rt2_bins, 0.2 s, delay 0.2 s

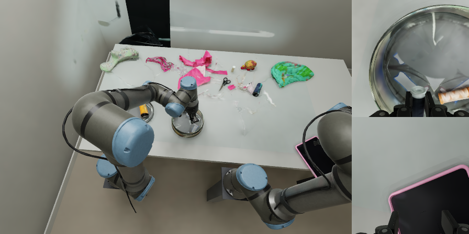R 235 -750 94, 14 26 -96, 13 -96 -24, 57. L 323 -54 76, -10 -13 -99, 92 37 -14, 19. Camera -175 11 1036, 47 3 -88, 8 -100 1

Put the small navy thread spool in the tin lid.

0 95 113 128 156 121 90 85 137 169 127 128 128 128 254
